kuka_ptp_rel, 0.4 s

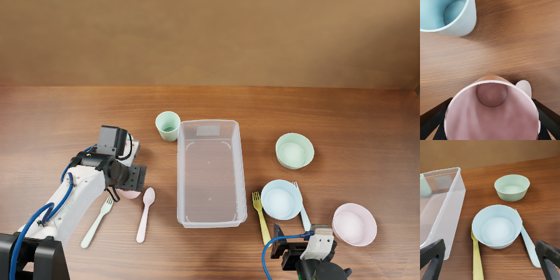R joints 2 0 10 -31 -2 8, 216 -238 145, 93 5 -37, -1 -99 -16, 96. L joints -9 99 69 -43 -1 2, 370 197 93, 28 -4 -96, -16 -99 0, 74. Camera 37 -8 933, 48 -2 -88, -1 -100 2

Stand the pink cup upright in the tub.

L: PTP_REL {A1 -15.77, A2 1.29, A3 17.82, A4 -18.88, A5 -6.12, A6 -18.19}
L: GRIP(62.8)
